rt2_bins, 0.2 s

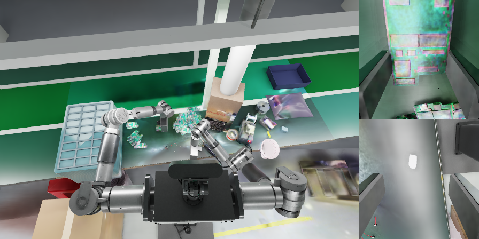R 337 -50 57, -1 1 -100, -100 9 1, 46. L 550 141 29, 0 -1 -100, 100 1 0, 38. Camera -100 49 1295, 49 -1 -87, -2 -100 0

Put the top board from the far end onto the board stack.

0 128 128 128 128 128 128 113 128 129 125 128 128 128 146
